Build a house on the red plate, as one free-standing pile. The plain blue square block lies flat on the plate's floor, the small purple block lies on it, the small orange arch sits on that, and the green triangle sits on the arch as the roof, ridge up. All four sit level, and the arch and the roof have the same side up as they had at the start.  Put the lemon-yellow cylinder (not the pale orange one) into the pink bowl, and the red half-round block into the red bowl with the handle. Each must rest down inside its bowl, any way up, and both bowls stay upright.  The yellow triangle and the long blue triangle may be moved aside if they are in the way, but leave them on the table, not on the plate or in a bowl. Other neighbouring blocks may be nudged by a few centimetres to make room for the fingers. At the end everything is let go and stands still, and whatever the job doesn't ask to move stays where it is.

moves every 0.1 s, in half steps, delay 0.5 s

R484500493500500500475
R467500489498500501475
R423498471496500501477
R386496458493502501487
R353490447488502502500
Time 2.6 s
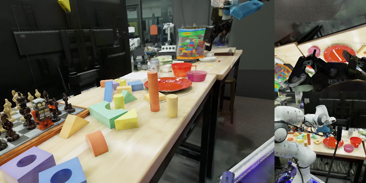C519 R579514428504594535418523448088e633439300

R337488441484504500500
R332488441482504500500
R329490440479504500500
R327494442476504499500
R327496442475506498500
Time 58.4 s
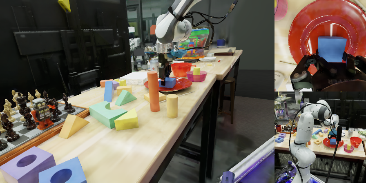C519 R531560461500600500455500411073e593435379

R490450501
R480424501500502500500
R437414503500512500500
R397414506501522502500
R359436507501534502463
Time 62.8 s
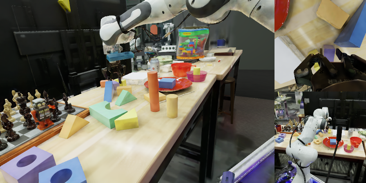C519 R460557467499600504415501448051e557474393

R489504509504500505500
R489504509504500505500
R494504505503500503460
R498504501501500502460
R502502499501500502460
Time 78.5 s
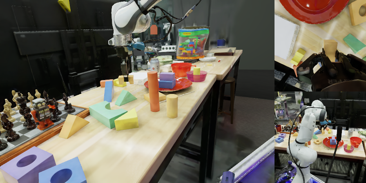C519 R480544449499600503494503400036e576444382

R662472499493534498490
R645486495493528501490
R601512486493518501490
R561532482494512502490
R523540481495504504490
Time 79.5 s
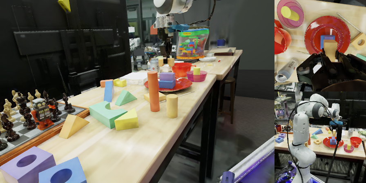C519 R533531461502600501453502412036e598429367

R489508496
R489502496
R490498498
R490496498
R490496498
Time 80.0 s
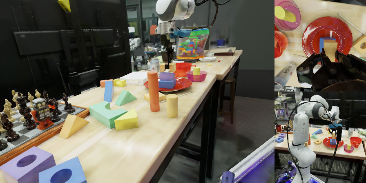C519 R535537459502600501453502412036e598429367

R490496498
R490496498
R492496499
R493496501
R496496501
R497496503
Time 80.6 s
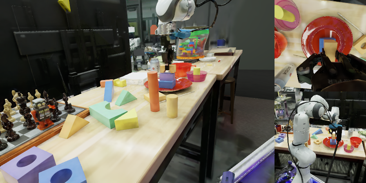C519 R535538459502600501453501412036e598429367

hold
hold
hold
hold
hold
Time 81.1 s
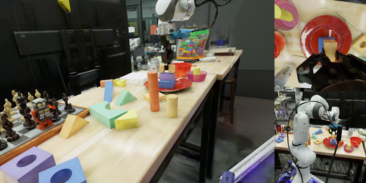C519 R533538459500600500452500412036e598429367

R500508500
R498512501
R498516501
R497518503
R497514503502500499522
R497508505503500500522
R497504505503500500522
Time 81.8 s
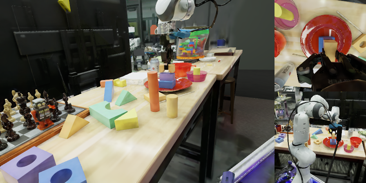C519 R533538459500600500453500412036e598429367

R498502504503500500515
R498484504503500500507
R498468504
R494432500503494500500
R491402489502490499500
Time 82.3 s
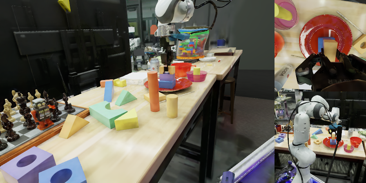C519 R533540459500600499453499412047e597430368

R466394460499472498500
R442400434499454498500
R409440404497436497500
R387478388499424496500
R379518382499416496500
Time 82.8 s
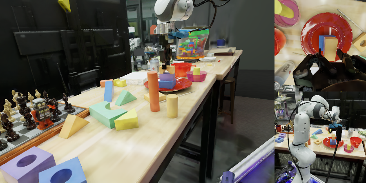C519 R532536461499600500454500411058e597430368

R380542387499410496500
R385564398499408496500
R384578410502408496500
R386588421503414497500
R384592425504420499500
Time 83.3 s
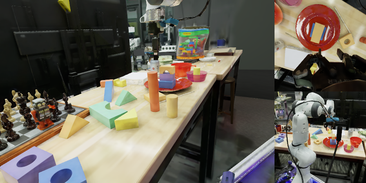C519 R515523448498600501487501401058e596428363

R399584439504436499500
R412576452504450499500
R437560472504466499500
R456546488504478499500
R474532501504486499500
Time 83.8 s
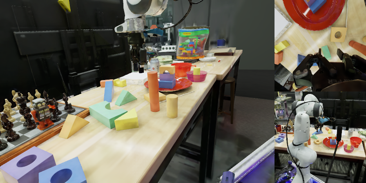C519 R492535426499600498543499410058e588431365

R488522508504492499500
R494512508504496499500
R495506507
R496504508
R498502507506498500500
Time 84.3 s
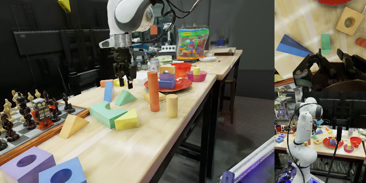C519 R479548416500600498566499425058e580436371

R498504507
R500504506
R500504503
hold
hold
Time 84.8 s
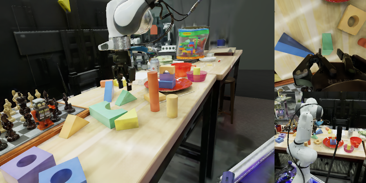C519 R478549417500600498567498426058e579438373

hold
R504502502
R503500500
hold
hold
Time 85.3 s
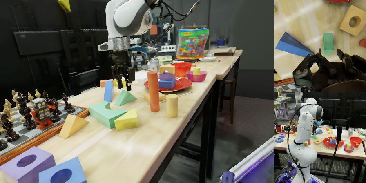C519 R477550417500600499568500427058e578438373

hold
hold
hold
hold
hold
hold
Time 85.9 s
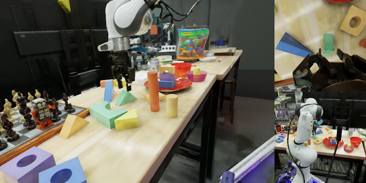C519 R477550418500600500568500426058e578438372

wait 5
R503510497500498500500
R502520496500496500500
R502528496
R500532497
R497532500
R494530502
R493526504
R491526502
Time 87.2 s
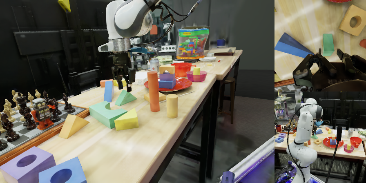C519 R478551417500600500568500427058e578438372

R491528502
R491524502
R491520502
R491516502
R493512504
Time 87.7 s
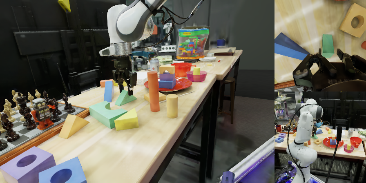C519 R479555417500600501569500427058e578438373

R494510502
R494506502500500500460
R496502501500500500460
R496498501500500500460
R496496501500500500460
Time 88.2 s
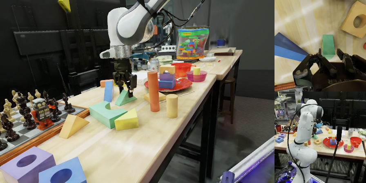C519 R478557417500600500569500427058e577439374

R497496503500500500464
R498498501500500500466
R498498501499500498466
R500500500499500498466
hold
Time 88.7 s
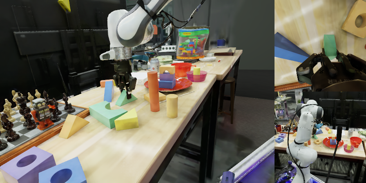C519 R478559417500600500569500427037e576440374

hold
hold
R504498499
R504498499
R504498499
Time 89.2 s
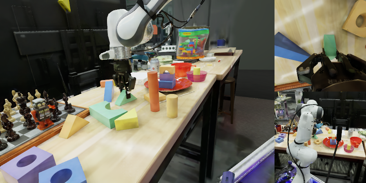C519 R478558417500600500569501427035e576440374

R504498499
hold
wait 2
R500482500
R500464500
R516426510500514500490
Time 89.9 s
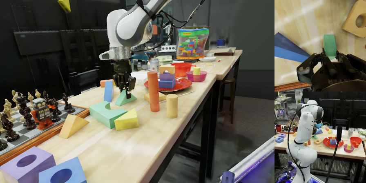C519 R478558417500600500569500427035e576440375

R532392520500528503490
R566368541500550503490
R597358559500566503490
R623368574501580502490
R635384579500590503490
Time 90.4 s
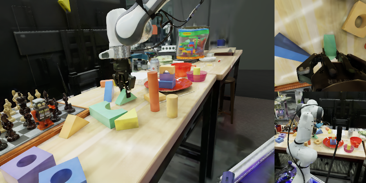C519 R478557417501600500568499427035e576440375

R644404580500596503490
R647420580500598503490
R649436580498596501490
R649444580498592504490
R641462577498580504490
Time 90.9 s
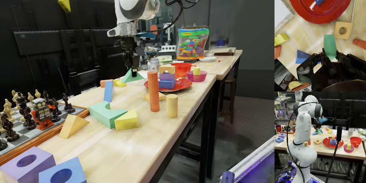C519 R487536427501600500544500410035e584433368

R633474573498570504490
R602504550498550504490
R573528530498536504490
R538546507498522504490
R513554497500512503490
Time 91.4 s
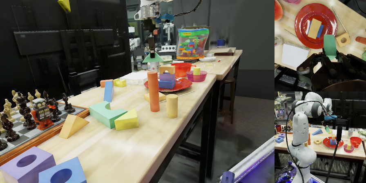C519 R516519449501600501481501402035e595428363

R498552494501506504490
R495548497502504506490
R492540499504504505490
R493532501505504506490
R493522501505502506490
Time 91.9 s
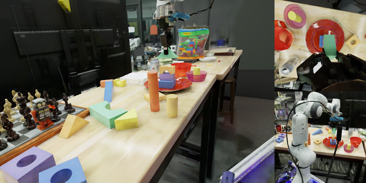C519 R533518460502600499455500410035e599428363

R493516501504502505490
R493512501504502505490
R493510501504502505490
R493510501504502505490
R493510501504502505490
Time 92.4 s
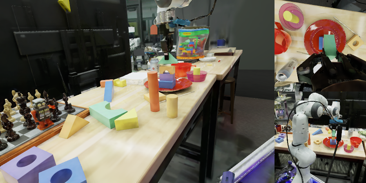C519 R534525459502600498454500411035e599428364

R494510500
R497508497
hold
hold
R503496500
R503494500
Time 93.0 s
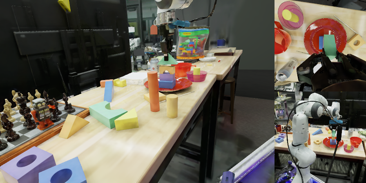C519 R533526459502600500453500412035e599428364

R502494499
R500494497
R500496497
hold
hold
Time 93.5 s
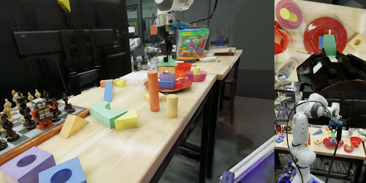C519 R533528459500600500453500412035e599428364

hold
hold
hold
hold
hold
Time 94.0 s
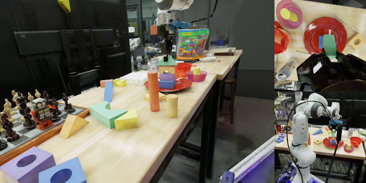C519 R533527459500600500453500412035e599428364

R501504502
R498508504
R498512504
R498516504
R498514507500500500522
R496510508501500502522
R495508510501500502522
R495506510501500502515
R495494510501500502507
R495480507
R497444505500500500532
R497410505500500500532
